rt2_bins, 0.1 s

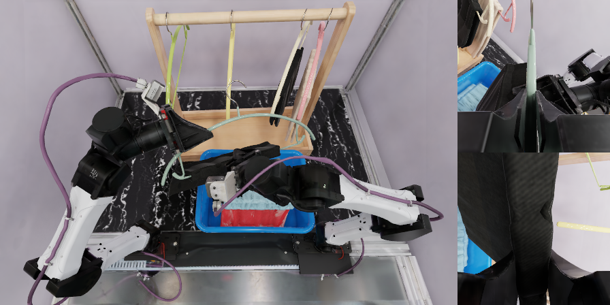R 152 5 381, 61 65 -46, 52 11 85, 26. L 167 77 478, 43 -90 0, -71 -34 62, 11. Camera -165 22 957, 50 0 -87, -1 -100 -1

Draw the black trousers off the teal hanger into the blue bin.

0 125 127 128 130 122 128 255 127 129 124 123 141 129 255
